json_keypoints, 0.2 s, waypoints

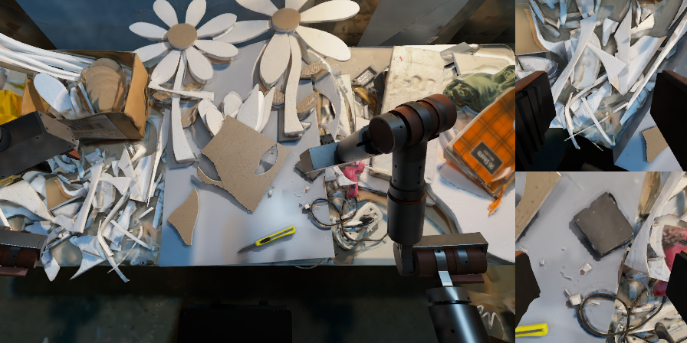R 722 -240 184, 20 5 -98, 26 -97 0, 72. L 683 357 263, 12 7 -99, 50 -87 0, 54. Base. Camera 507 -71 783, 29 -1 -96, 2 -100 1
{"right": {"points": [698.7, -245.3, 301.4, 710.4, -195.2, 183.7, 733.9, -284.0, 184.1]}, "left": {"points": [668.9, 348.2, 382.2, 701.7, 324.5, 263.3, 664.5, 388.7, 263.4]}, "base": [0.0, 0.0, 0.000]}

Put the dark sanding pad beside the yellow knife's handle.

{"right": {"points": [698.5, -245.3, 301.4, 710.3, -195.2, 183.6, 733.8, -284.1, 184.1]}, "left": {"points": [668.8, 348.1, 382.4, 701.5, 325.0, 263.5, 664.7, 388.2, 263.6]}, "base": [6.6, 2.1, 0.000]}
